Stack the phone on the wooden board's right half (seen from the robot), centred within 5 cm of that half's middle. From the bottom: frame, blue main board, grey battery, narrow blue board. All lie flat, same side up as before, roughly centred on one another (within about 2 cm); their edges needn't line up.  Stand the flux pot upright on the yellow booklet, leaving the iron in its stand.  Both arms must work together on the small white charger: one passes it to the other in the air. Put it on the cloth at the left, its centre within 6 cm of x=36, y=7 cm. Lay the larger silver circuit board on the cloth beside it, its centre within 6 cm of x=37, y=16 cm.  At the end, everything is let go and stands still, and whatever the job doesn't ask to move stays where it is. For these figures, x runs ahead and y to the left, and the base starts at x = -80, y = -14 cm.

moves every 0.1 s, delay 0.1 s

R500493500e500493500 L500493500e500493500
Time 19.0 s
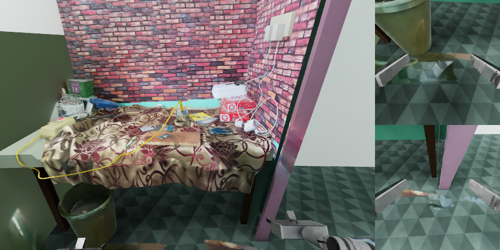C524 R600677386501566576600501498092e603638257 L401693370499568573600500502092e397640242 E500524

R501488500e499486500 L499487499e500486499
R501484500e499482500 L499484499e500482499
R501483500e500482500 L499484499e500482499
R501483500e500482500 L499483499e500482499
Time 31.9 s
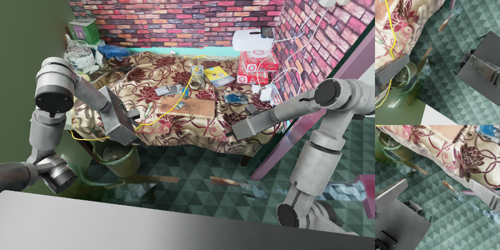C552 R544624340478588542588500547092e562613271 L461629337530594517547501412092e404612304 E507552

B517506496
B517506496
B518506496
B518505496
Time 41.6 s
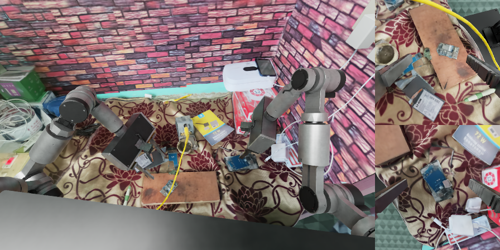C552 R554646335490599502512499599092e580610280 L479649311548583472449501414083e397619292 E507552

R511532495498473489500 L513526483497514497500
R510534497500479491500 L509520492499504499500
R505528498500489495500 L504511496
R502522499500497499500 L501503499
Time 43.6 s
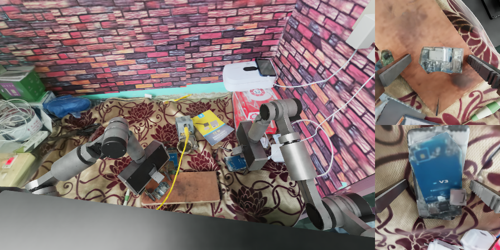C552 R556672334500600500487500599092e584617274 L478667304527594481442500419086e402623288 E507552

hold
hold
R500500500500500500460 L500499500500499500462
R500500500500500500460 L500500500500499500462
R500500500500500500466 L500500500500500500472
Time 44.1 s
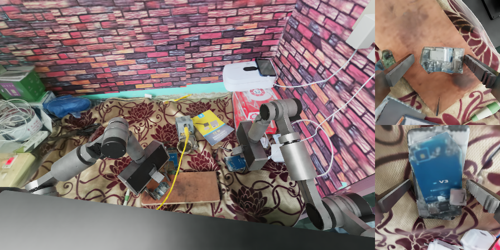C552 R556672334500600500487500599068e584617274 L478667304527594481442500418067e402623287 E507552

R500500500500500500479 L500499500500500500481
R500500500500500500483 L500499500500500500481
R500500500500500500483 L500500500501500500481
R500494500500500500483 L500495500
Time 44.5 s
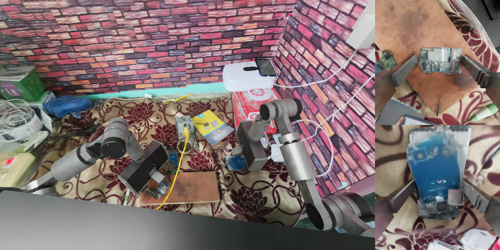C552 R556672334500600500487500599066e584617274 L478667304527594481442500419067e402623288 E507552

R500489500 L500489500
R500488500 L500488501
R500489500 L500488500e508501499
R500494500 L500493500e507502497
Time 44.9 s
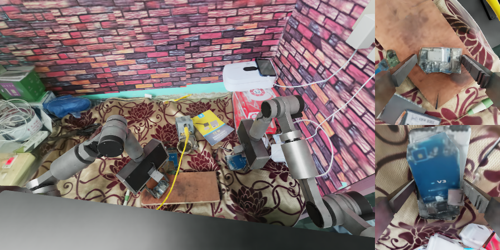C552 R557668334500600500486500599066e584616275 L477663304527595481442500418067e403623288 E507552

R500498500 L501498500
hold
hold
R492495495500502500490 L493497507500497499490
R484490490500504500490 L486495513500495499490
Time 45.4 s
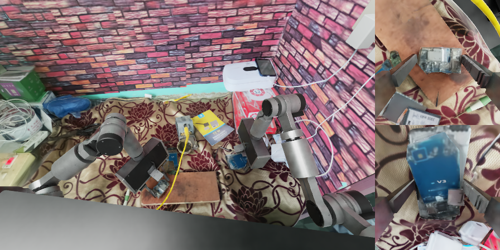C552 R556667333501600501488500599066e581616275 L477662305528594482444501417067e403623288 E507552

R468485481500507500490 L473493525500490500490
R454482472500509500490 L462491535500486500490
R444489467500510500490 L455495543500483501490
R438496464500512500490 L450499548500481501490
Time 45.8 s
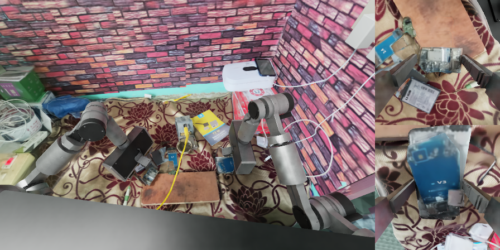C552 R535661320501600501505499600066e568616269 L459659321531594488464500407067e392620288 E507552

R442502466500511500490 L449504548500481500490
R446506469500509500490 L448507548500481500490
R462508479500506501490 L450509546500482500490
R477510487500503501490 L450510547500482500490
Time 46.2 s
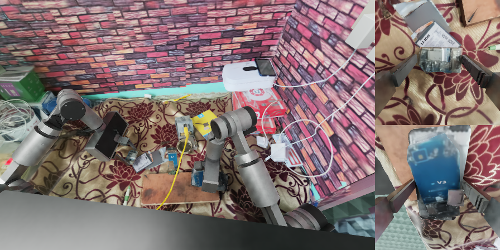C552 R516664309500600501517499599066e556616261 L437663341534594497492500400067e382616287 E507552

R489512494 L453510543501483500490
R497513498 L457510540501484500490
R500506500 L471511528500489500490
L481511518500493500490
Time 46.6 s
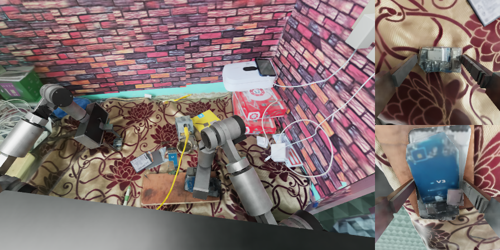C552 R514668308500600501518499598066e555616259 L421667355533594504511500401067e377614288 E507552

Re504500505 L491512508
Re505500506 L498512503
L500506501
hold
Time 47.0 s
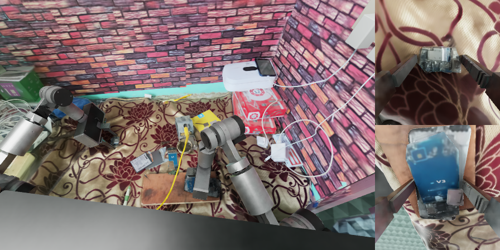C552 R514668308500600501518499598066e556616259 L418671358533594505514500401067e377614288 E507552

hold
hold
R500500500499501500521 L500499500500500500518
R500499500499501500521 L500499500500500500518
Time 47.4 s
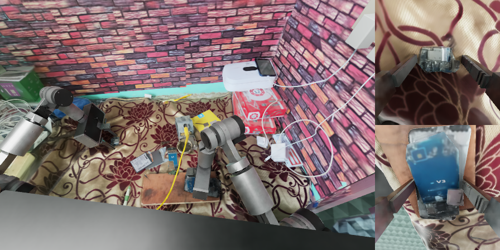C552 R514668308500600500518500598072e556616260 L418671358533594505514500401072e377614288 E507552

R500498500500500500514 L500499500500500500512
L500498500
R500492501500501501500 L500493500
R499485501500502502500 L500489499
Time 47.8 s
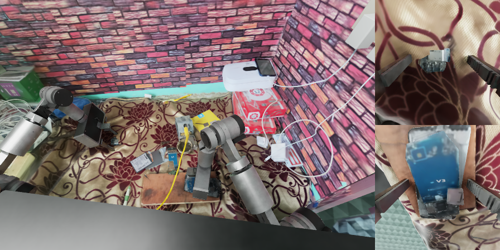C552 R514667308500600500518500598086e556617260 L419670357533594505514500401084e377614288 E507552

R498479509503506511500 L506487494500497503500
R497474517505511519500 L513487490499494505500
R495477526507515525500e517515489 L524485482498489507500
R492481532510517529500e517518478 L535482475498484509500
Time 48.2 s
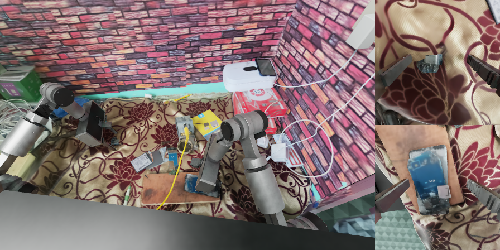C552 R512657315474596509533500595086e559620256 L424664353526596507525500403084e382615289 E507552

R492487535513518528500 L544480469497482511500
R490491536515519528500 L549479465495480513500
R490494536517519526500 L544482469495482511500
R491496537518519525500 L540485473495484509500
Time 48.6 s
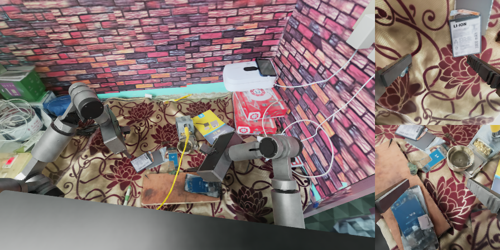C552 R506651333442568545561499580086e564627238 L446656338505600503554500416084e402619292 E507552

R490501533516515520500 L529495480496489506500
R488508529513512515500 L519504488498494504500
R489512520507507508500 L508513494499496502500
R491515512502503503500 L503517497
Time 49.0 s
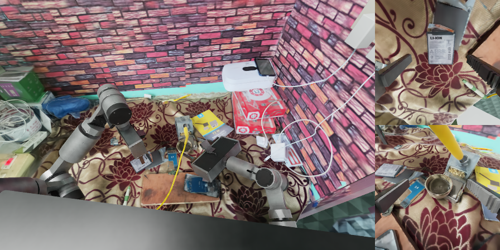C552 R502655344439549563572500570086e564629227 L453659333501600501562500421084e412619293 E507552

R495508506 L500511499
R499501502 L500503500
hold
hold
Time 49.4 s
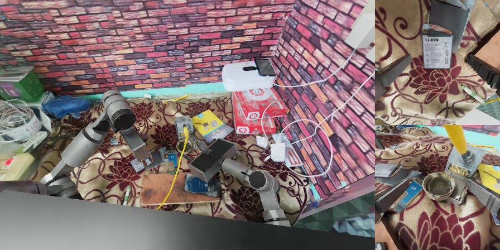C552 R501657345439548563572500569086e564629228 L453661333501600500562500422084e412621291 E507552

hold
R496504505 L498507500
R492509509500501500500 L496515500
R491513511 L496521500
R489516511 L498524500
R492511509 L499519499
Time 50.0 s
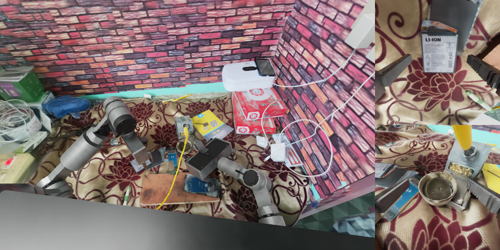C552 R498663349440548564573500569086e563629231 L452669333501600501562500422084e410622289 E507552

R495507506 L500514499
R498503503 L500507500
hold
hold
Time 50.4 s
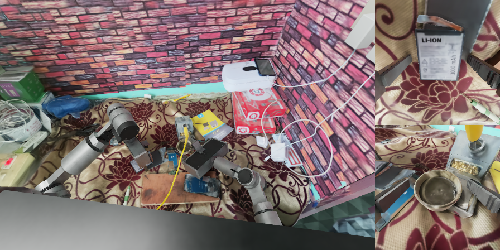C552 R496665351440548564573500569086e563629233 L452672333501600501562500422084e409624287 E507552

hold
R500500500500501500461 L500499500500500500460
R500500500500501500461 L500499500499500500460
R500500500500500500471 L500500500499500500470
